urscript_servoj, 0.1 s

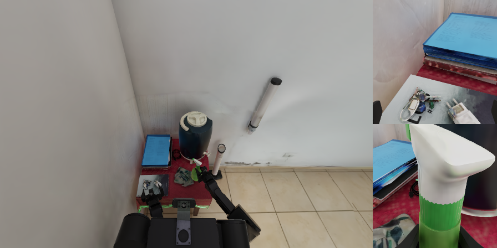R joints -12 30 37 -106 -31 -10 19, 459 -108 160, 85 48 -22, 49 -87 -1, 32. L joints -20 -8 -25 121 -11 47 -25, 311 223 150, 90 37 -22, 38 -93 1, 99. Camera -96 12 1228, 69 -2 -72, 0 -100 3
servoj([-0.2109, 0.5271, 0.6376, -1.8506, -0.5408, -0.1804, 0.3381]) # right
rq_move(173) # right
servoj([-0.3570, -0.1388, -0.4284, 2.1106, -0.1895, 0.8155, -0.4423]) # left
rq_move(3) # left

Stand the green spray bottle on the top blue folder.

servoj([-0.2961, 0.4642, 0.6623, -1.8408, -0.5256, -0.1648, 0.3756]) # right
rq_move(255) # right
rq_move(0) # left
